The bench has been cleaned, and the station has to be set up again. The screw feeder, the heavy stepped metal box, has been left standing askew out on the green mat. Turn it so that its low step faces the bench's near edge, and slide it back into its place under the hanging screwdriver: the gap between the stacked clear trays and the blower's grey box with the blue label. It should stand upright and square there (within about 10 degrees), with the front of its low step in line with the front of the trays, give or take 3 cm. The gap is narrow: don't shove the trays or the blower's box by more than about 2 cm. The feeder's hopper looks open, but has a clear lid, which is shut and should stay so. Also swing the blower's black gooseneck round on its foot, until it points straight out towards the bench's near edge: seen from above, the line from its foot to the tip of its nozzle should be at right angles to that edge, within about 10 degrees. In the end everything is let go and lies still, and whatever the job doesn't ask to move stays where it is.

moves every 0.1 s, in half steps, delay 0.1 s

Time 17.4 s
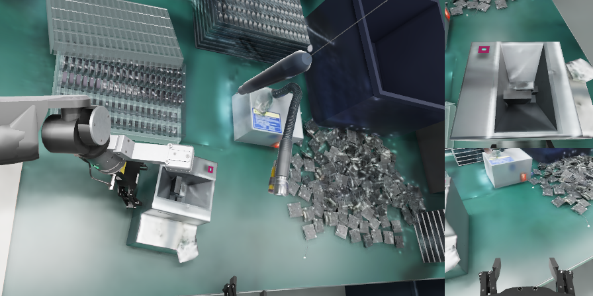C557 R614685247534550580592500461069e545638129 L559698298560579492488499401071e441651282

L548480472500498494500e533518492
L573472466501494491500e553526488
L554480466497498492500
L531490480
L531492485499498496500
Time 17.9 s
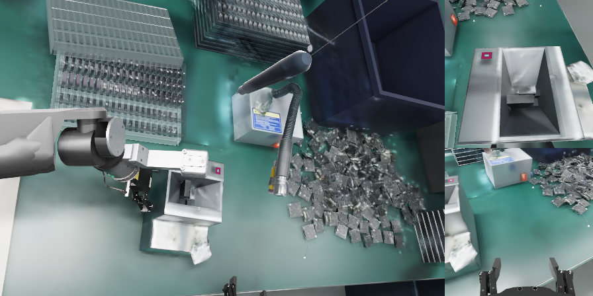C557 R614685247534550580592500461069e545638129 L564696296561579496493500400071e446653281

L541488483e530510496
L539484480500498494500
L531484485
L533482486499500496500
L532480489499500498500
